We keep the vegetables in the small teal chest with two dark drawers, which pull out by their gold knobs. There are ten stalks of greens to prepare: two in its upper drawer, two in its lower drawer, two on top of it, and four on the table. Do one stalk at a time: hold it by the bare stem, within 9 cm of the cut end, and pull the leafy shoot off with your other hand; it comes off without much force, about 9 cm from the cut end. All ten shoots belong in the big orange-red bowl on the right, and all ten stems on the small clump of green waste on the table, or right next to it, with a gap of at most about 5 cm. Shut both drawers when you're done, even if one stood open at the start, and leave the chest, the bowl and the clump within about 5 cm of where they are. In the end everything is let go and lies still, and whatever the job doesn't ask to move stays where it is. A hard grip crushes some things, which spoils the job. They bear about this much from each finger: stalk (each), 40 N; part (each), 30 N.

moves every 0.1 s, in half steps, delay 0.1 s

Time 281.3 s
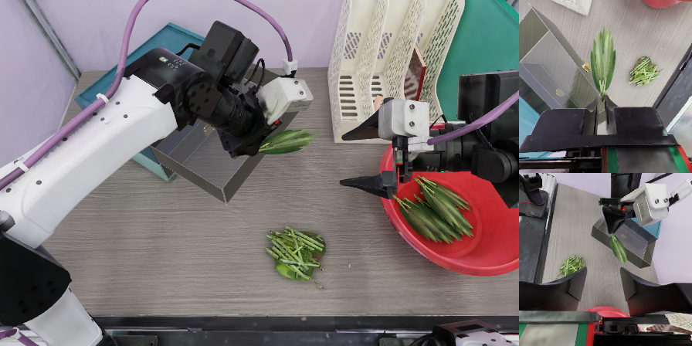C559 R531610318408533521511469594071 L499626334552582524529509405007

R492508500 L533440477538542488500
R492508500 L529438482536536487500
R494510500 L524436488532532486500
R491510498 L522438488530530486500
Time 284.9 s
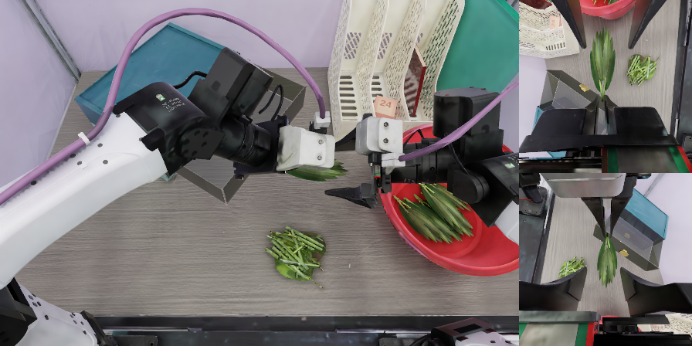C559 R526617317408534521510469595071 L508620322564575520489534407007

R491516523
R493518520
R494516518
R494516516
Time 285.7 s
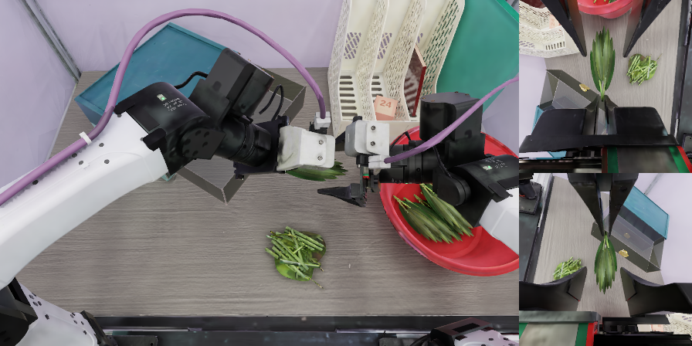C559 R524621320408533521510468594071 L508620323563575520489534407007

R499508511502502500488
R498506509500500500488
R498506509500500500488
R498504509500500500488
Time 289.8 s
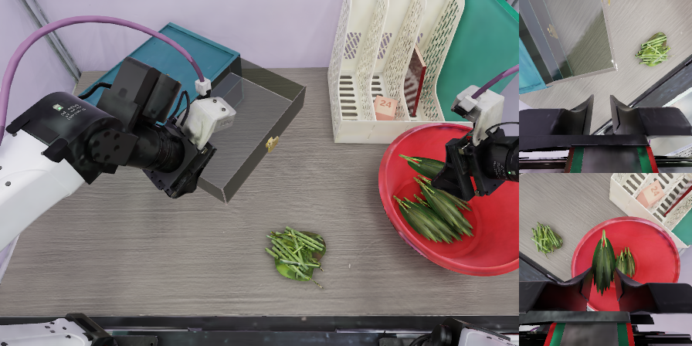C559 R581630321461574554582502557043 L468625319533587536568504427030

R564538492 L442516475486468503500
R551558491 L440514476487468505500
R533572492502492500500 L442514475485468506500
R521582493502492501500 L453512477489476505500
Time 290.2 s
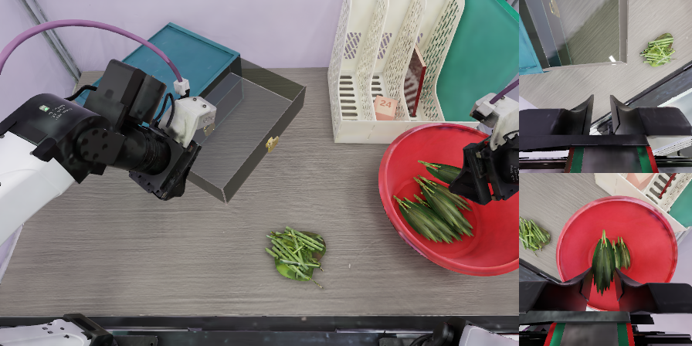C559 R591635320465577554585502552043 L462627318528589535577501437030

R516580500506492500500 L466510478491484504500
R510568508510492499500 L478506477495492503500
R506560509513492501500 L483504480497496503500
R505538511511494501500 L483504482
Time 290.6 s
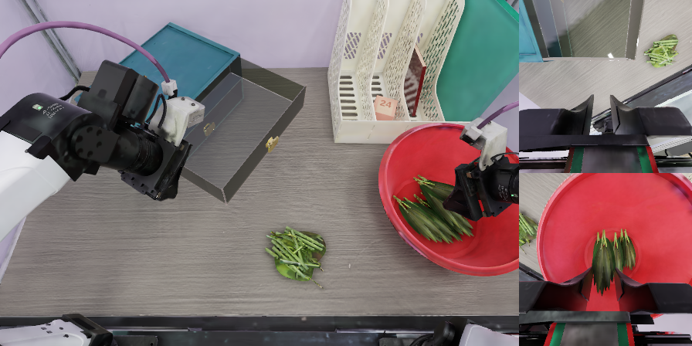C559 R593649318464578552584503553043 L460628317525590535582499443030

R502534510511496501500 L483504482
R500532508511496501500 L486502485
R499532504509496502500 L490500492
R499530502507496502500 L495502497
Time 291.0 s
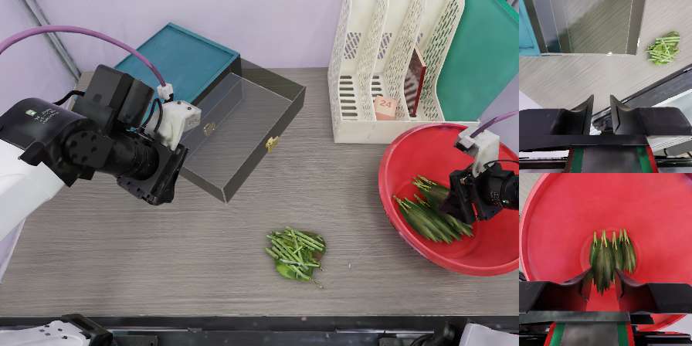C559 R594654319465577553584502554043 L458628315524591534582499443030

R499526504507496502500 L498504499
R499526502507496502500
R496522499505496503500
R496520499505496503500
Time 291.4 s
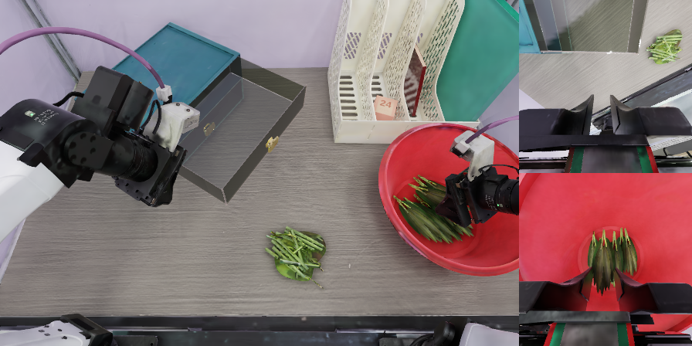C559 R594656319465577553584501554043 L457628315524591534583500444030

R496522499505496503500
R495526497505496503500
R495522497503496505500
R495514497505496503500
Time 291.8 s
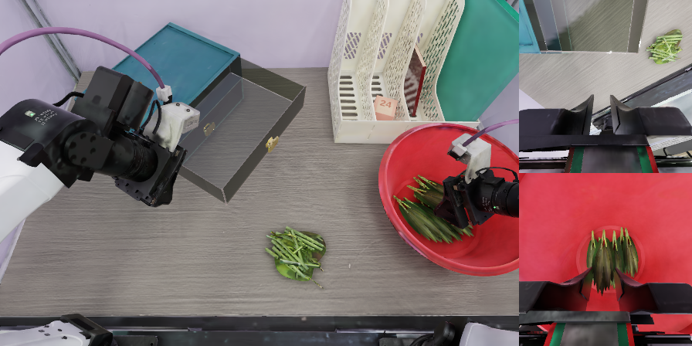C559 R594659319465577553584501554043 L457628315523591534583500444030

R496506499505496503517
R496504499505496503517
R495504497505496503514
R495504497505496503500
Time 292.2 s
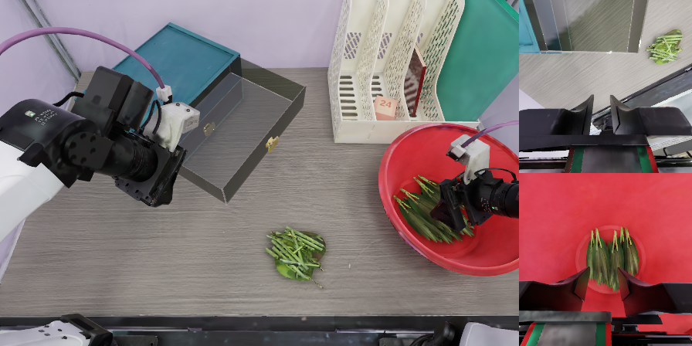C559 R594659320465577554584501554059 L457628315523591534583500444030

R495504495503496503500
R497502497
hold
hold
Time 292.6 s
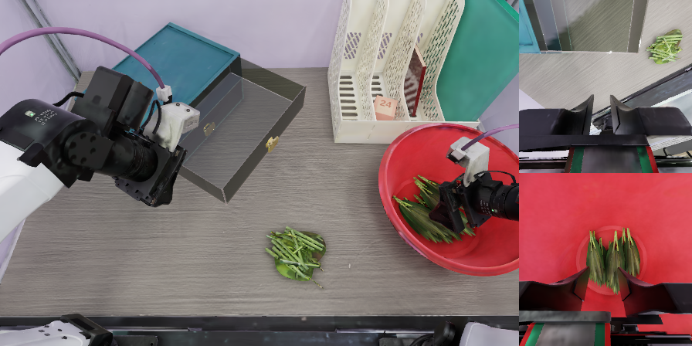C559 R593660319463576554583501555059 L457628315523591534583500444030

hold
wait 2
R500472498
R500442498500500502500
R496396501503494503500
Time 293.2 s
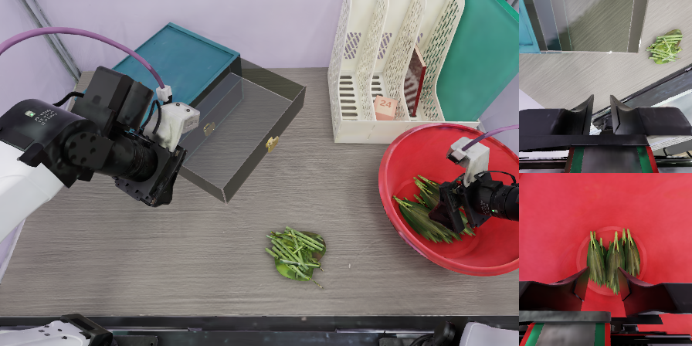C559 R593659319462576553583503556059 L457628315523591534583500444030

R494352508509490504500
R463342516510486506500
R429354512507484511500
R401402506499484513500
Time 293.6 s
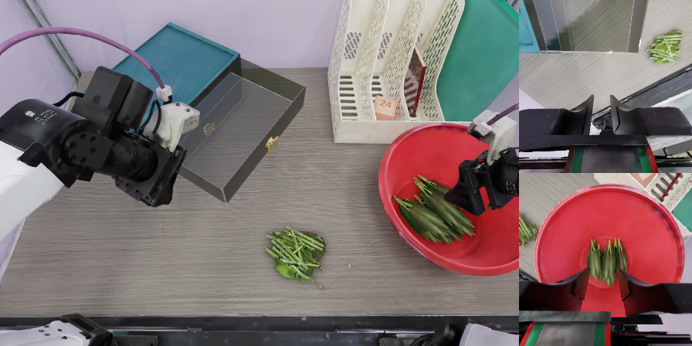C559 R593641323461572557581497559059 L457628315523591534583500444030

R389436509496486516500
R396458512495492514500
R431466511496500509500
R436466522501502506500
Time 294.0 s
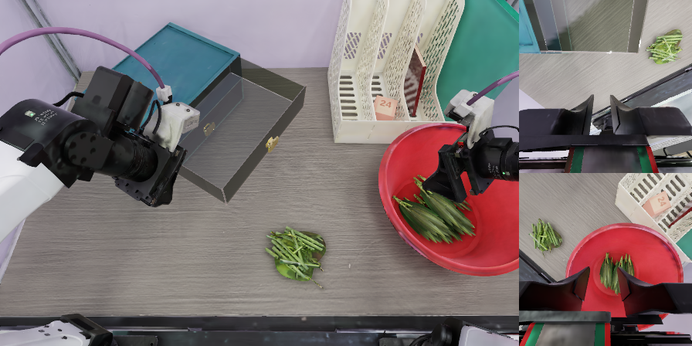C559 R575633324449570550573504568059 L457628315523591534583500444030

R436466533507502504500
R424468542511500501500
R441472536510502499500
R444476539510506499494
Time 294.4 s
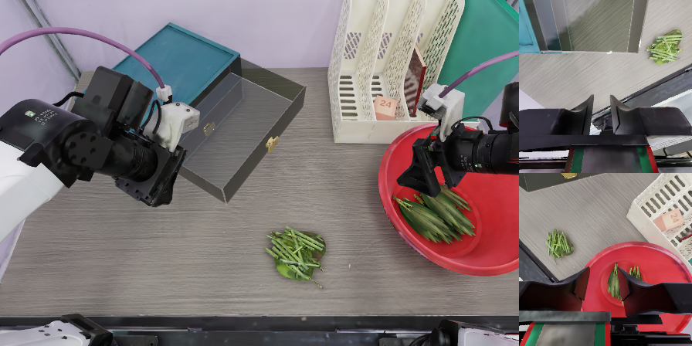C559 R565631326444568548570506572059 L457628315524591534583500444030

R442478539510506499494
R427480545511504501488
R441486537508504500488
R442490541506506500488
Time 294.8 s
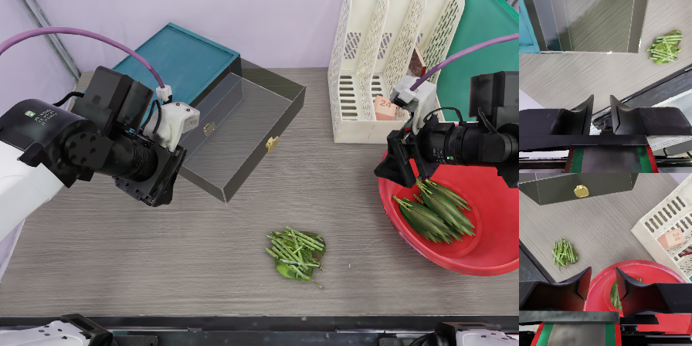C559 R552629330441564548566504575046 L457628315524591534583500444030

R441492546506506500488
R424488550507504502488
R437484545509504502488
R438474551511506503488
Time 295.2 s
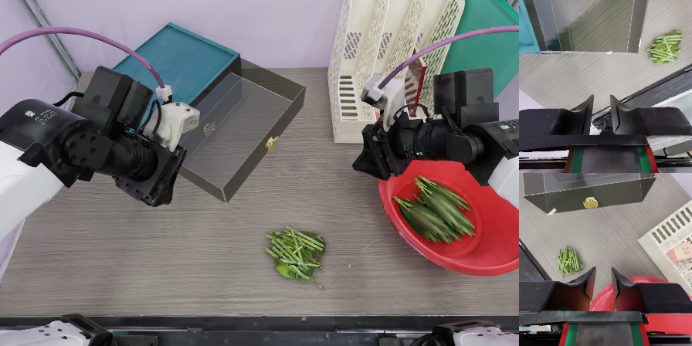C559 R544631332439565545564506577032 L457628315524591534583500444030

R434466558516506504488
R419462564517504504488
R431466553516504504491
R433474554516504504494
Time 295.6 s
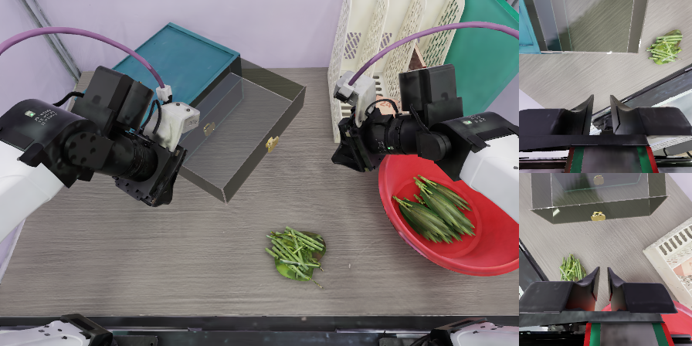C559 R533632336436563544561506579016 L457628315524591534583500444030

R432480556516506506500
R417486562518504506500
R429484553516504506500
R444500549518504506500
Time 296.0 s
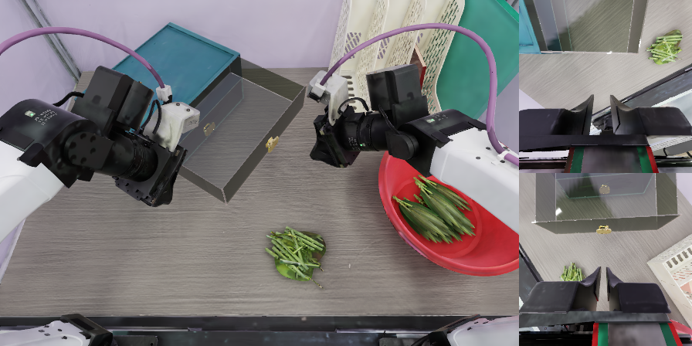C559 R523635339434562542558506581012 L457628315524591534583500444030

R456514548518504508500
R464516544518504508500
R473540532514502507500
R482550519512500505500
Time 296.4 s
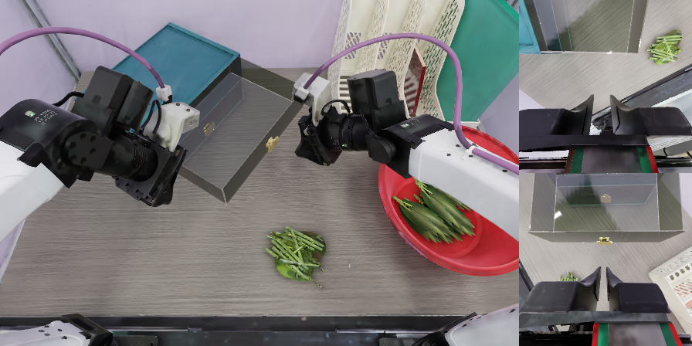C559 R518641343432558544556504583012 L457628315524591534583500444030

R472530528512502505500
R458508537510502506500
R438488551512502505500
R424476558512502505500
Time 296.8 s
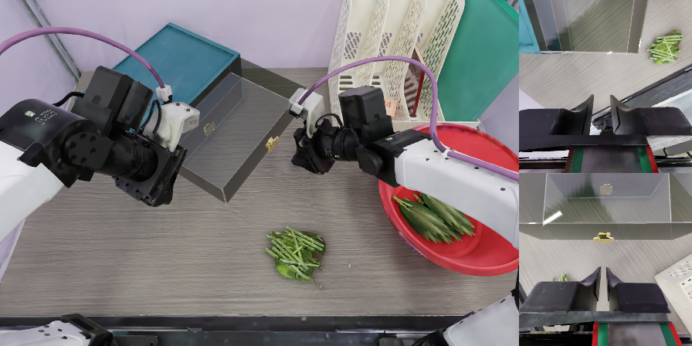C559 R516649344431559543555504583012 L457628315524591534583500444030

R417462570514504505500
R418458576514508505500
R422464573512510505500
R424470569509512504500
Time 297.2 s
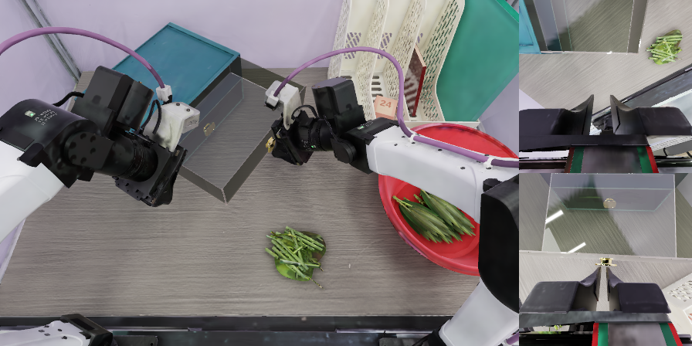C559 R504648352429557542553504585012 L457628315524591534583500444030

R424472567509510502500
R423472565507510502500
R425474562507510502500
R426474560506512500500
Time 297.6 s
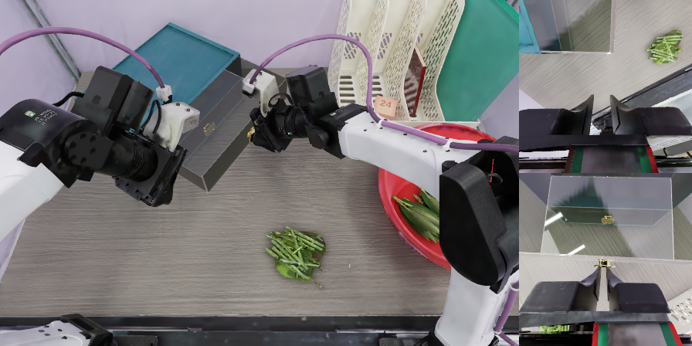C559 R494648360429556542553503585012 L457628315524591534583500444030

R428476557504510501500
R429478555504510501500
R435478552504510501500
R439480546504510501500
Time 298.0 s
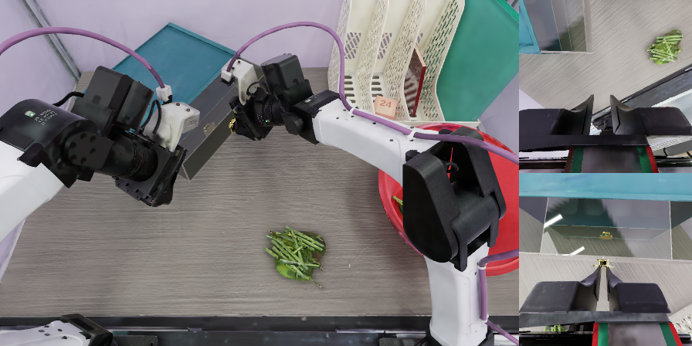C559 R485648366429556543553502585012 L457628315524591534583500444030

R444480541504510501500
R447482536504510501500
R453482533502510500500
R454482530502510500500
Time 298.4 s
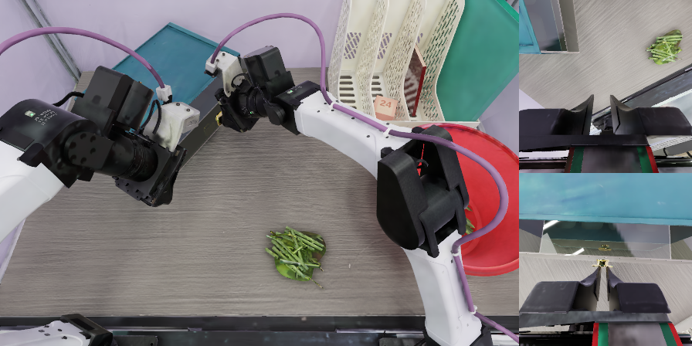C559 R477648372429555543553502585012 L457628315524591534583500444030

R459482527502510500500
R465484523502510500500
R471484516502510501500
R473484515504510501500
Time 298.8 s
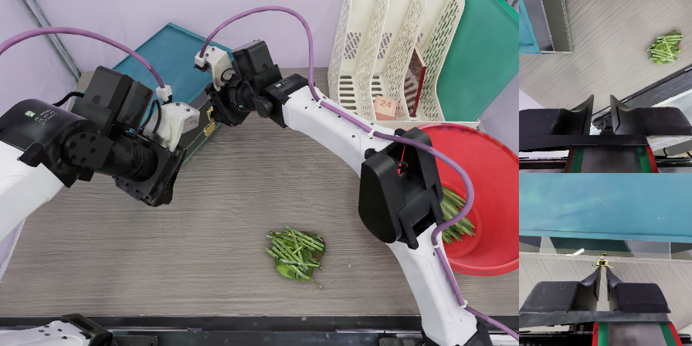C559 R473647375429556543553502585012 L457628315524591534583500444030

R474484513504510501500
R473480515504508501500
R471482516504508501500
R471482516504508501500
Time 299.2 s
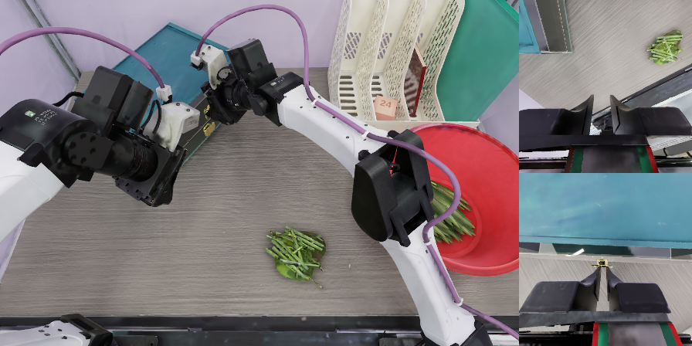C559 R471648376429556543553502585012 L457628315524591534583500444030

R474482513504508501500
R480482509504508501500
R485482506502510501500
R486482503502510501500
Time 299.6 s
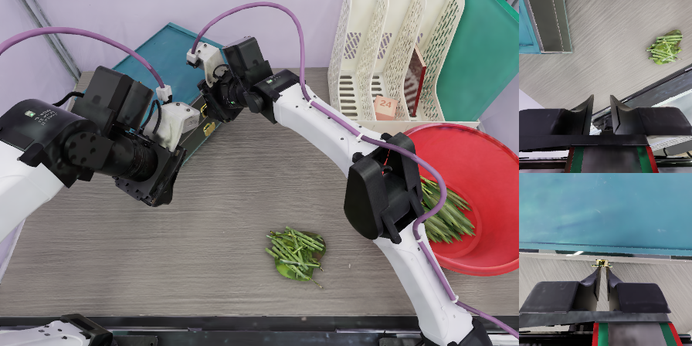C559 R469648377429556543553502585012 L457628315524591534583500444030

R484482504504510501500
R486484503504508501500
R491488504
R495494505
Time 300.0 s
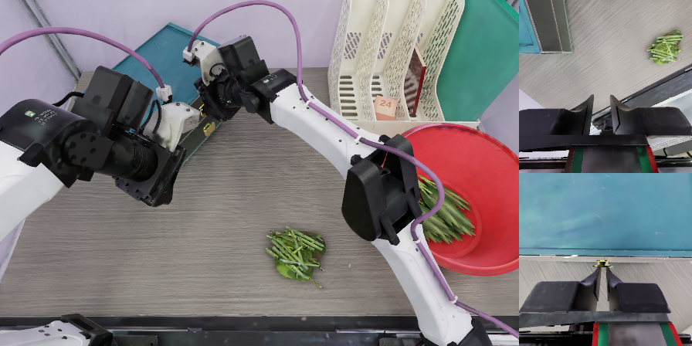C559 R468646377431555546556501583012 L457628315524591534583500444030

R501498506
R503502503
hold
hold
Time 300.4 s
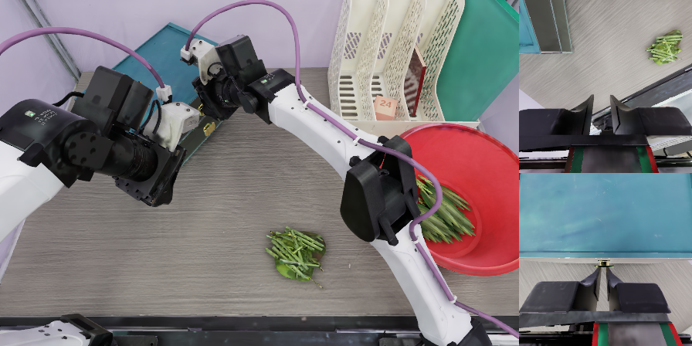C559 R467646378431555547557501582012 L457628315524591534583500444030

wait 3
R513502495
R521504486
R530514478500498502540
R532492480508498506540
R523462494516498513538
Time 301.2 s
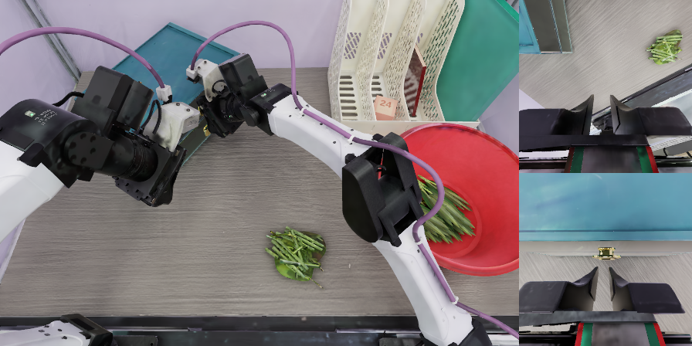C559 R471658373434562543557504582037 L457628315524591534583500444030

R515448509521498517512
R504438517520498515508
R503452514516498515500
R502462508513498511500
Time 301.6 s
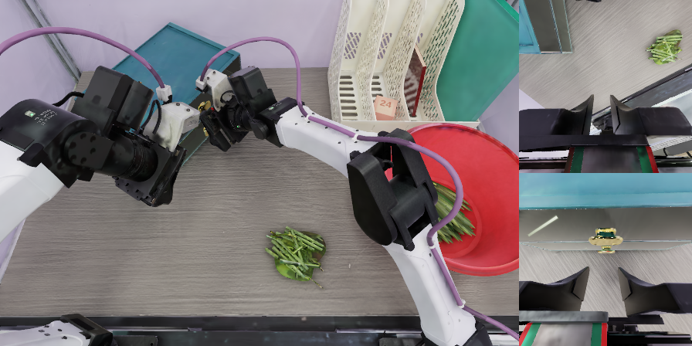C559 R473661373433558545557503582061 L457628315524591534583500444030

R505466503511496510500
R505468503508496508500
R503462505509496510500
R503462505511498510500
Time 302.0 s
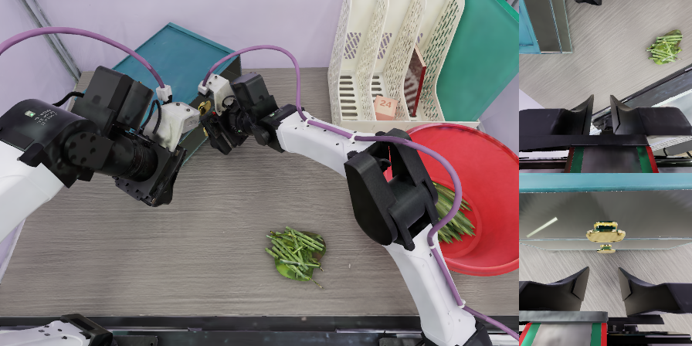C559 R473663372432557546557502582062 L457628315524591534583500444030

R505466503508498508500
R507466502508498506500
R505462505508498506500
R505464505508498506500
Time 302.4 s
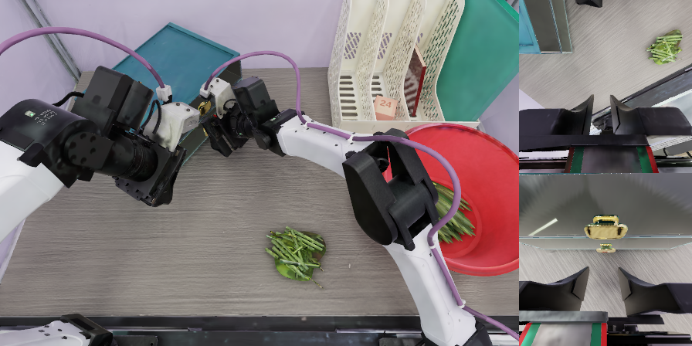C559 R473665372431556547557502582062 L457628315524591534583500444030

R505464503506498507500
R505462503506498507500
R505460505506498507500
R505460505505498505500
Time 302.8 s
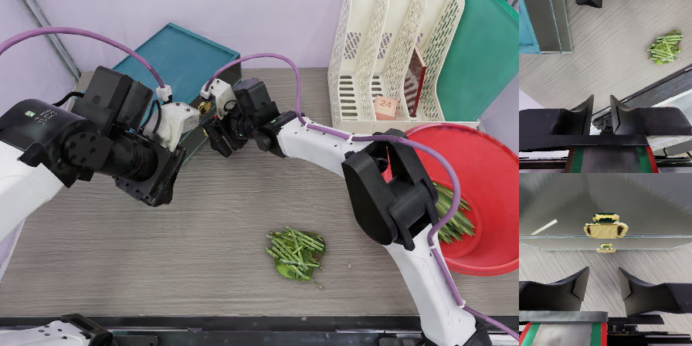C559 R473666373431555547557501582062 L457628315524591534583500444030

R507460502505498505500
R507462502503498505500
R507462502503498505500
R503464503505498505500
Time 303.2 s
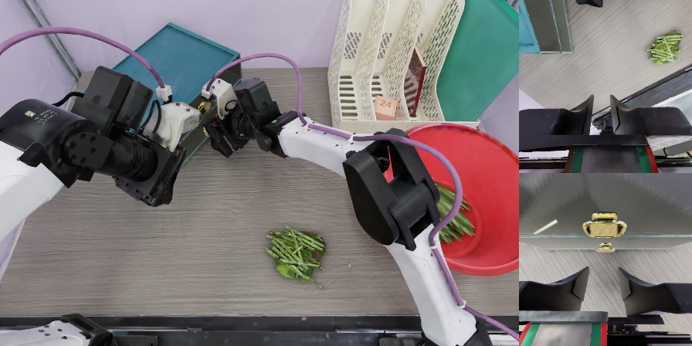C559 R474664373430554547557502582062 L457628315524591534583500444030

R498474500
R497492497
R497508497
R499516496
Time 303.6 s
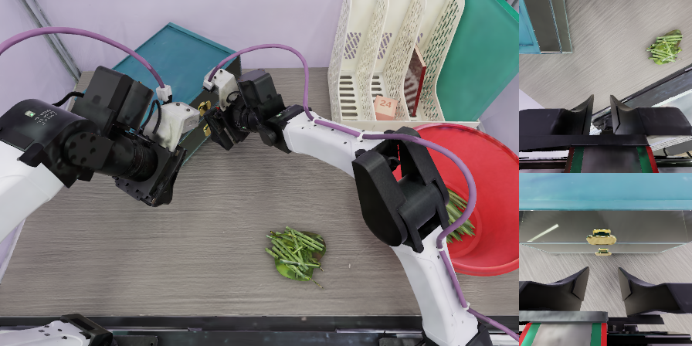C559 R474659374429551549557501582062 L457628315524591534583500444030

R499514496
R499514496
R499514496
R499514496
R499512496
R500512498
R500512498
R500510500
R491518506
R481524515
R474528519
R467528525
R468520518
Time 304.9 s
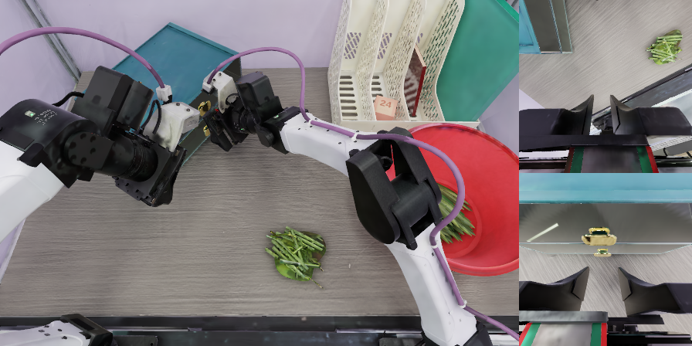C559 R473663375429551548557501582062 L457628315524591534583500444030

R469510516
R476504512
R480504511
R482506511
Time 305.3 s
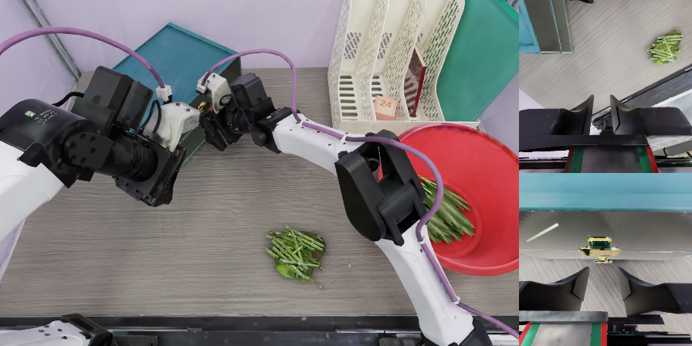C559 R469665377428551548556501583062 L457628315524591534583500444030

R482510511
R480512511
R480514509
R484510508
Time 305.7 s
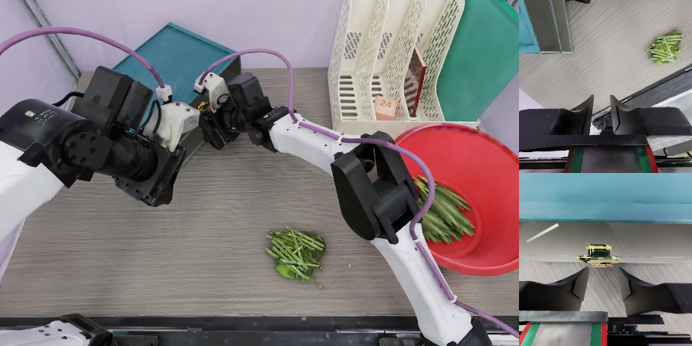C559 R468666378428551547556501583062 L457628315524591534583500444030

R489506505
R493502504
R493500504
R493500504
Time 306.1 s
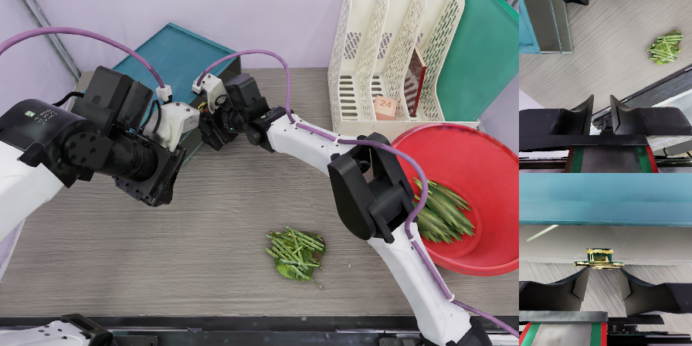C559 R467667379428551547555501583062 L457628315524591534583500444030

R493498506
R493500504
R496504501
R500506498
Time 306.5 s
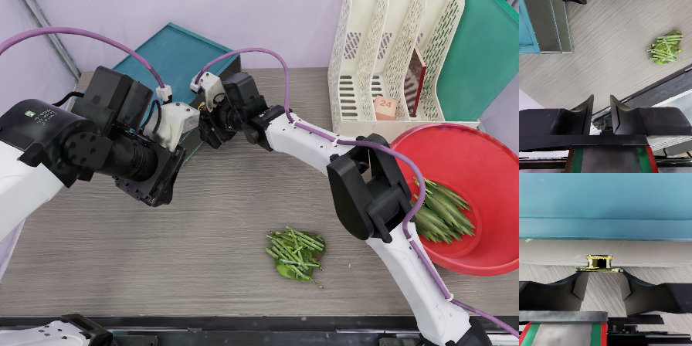C559 R466666379428551548556500583062 L457628315524591534583500444030

R501506498
hold
hold
hold
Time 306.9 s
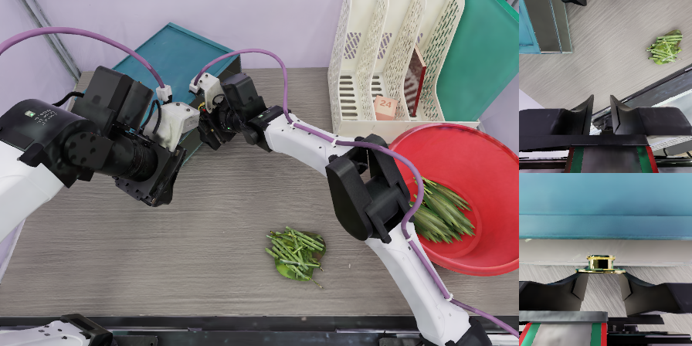C559 R466667379429552548556501583062 L457628315524591534583500444030

R500500500498500500492
R500500500500500500492
R500500502500500500484
R500498502500498500484
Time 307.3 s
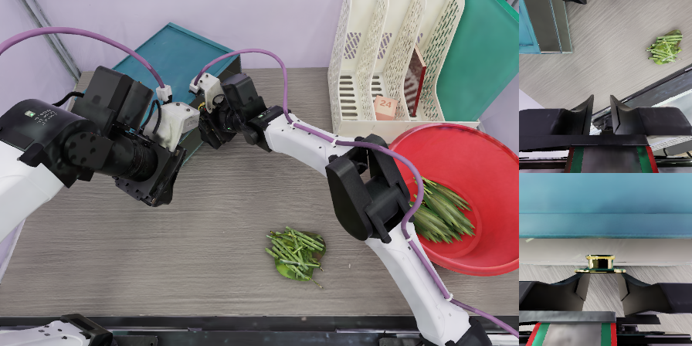C559 R466667379429552548557501582052 L457628315524591534583500444030

R500498502500498500484
R500498502500500500484
R500498502500500500485
R500498502500500500492
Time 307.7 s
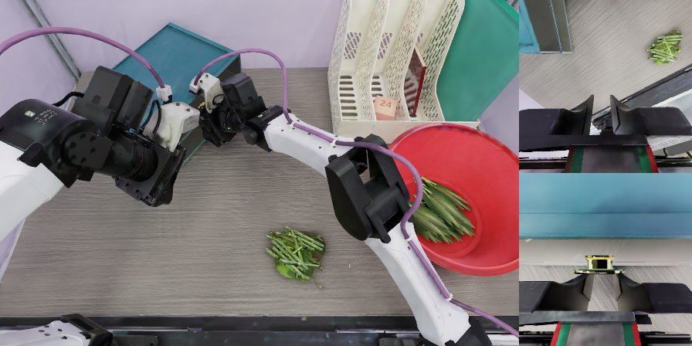C559 R466667379429552548557501582039 L457628315524591534583500444030

R500498502500500500492
R513498493500500500492
R523498486
R546498468
